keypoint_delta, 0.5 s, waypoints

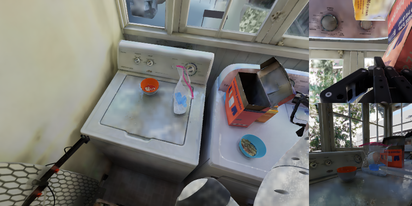R 582 476 371, 18 49 85, -98 1 20, 0. Camera 769, -2 81 58, 100 3 0

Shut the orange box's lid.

R406506506501511493501510493
